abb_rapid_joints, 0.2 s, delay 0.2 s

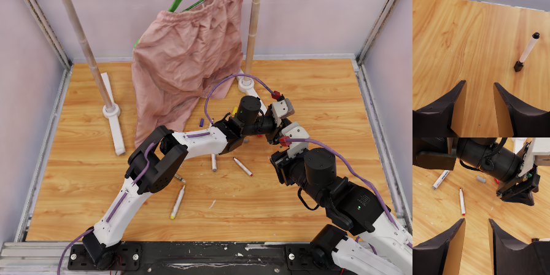R joints 43 34 39 -29 13 -4, 206 -170 225, 81 44 -39, 53 -84 14, 30. L joints -50 138 98 27 27 6, 364 -246 105, 20 -96 -20, -98 -21 1, 35. Camera -171 -9 979, 50 3 -86, 0 -100 -3
T_ROB_R: MoveAbsJ [42.6,33.6,38.8,-28.7,13.2,-3.6], vmax, fine, tool0;
T_ROB_R: g_MoveTo 29.6;
T_ROB_L: MoveAbsJ [-49.8,138.1,98.2,27.4,27.3,5.8], vmax, fine, tool0;
T_ROB_L: g_MoveTo 34.9;

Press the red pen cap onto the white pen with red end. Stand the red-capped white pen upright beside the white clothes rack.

T_ROB_R: MoveAbsJ [36.9,39.3,26.7,-9.5,2.8,-4.2], vmax, fine, tool0;
T_ROB_R: g_MoveTo 28.7;
T_ROB_L: MoveAbsJ [-40.4,139.1,111.3,-0.8,46.7,22.7], vmax, fine, tool0;
T_ROB_L: g_MoveTo 33.9;
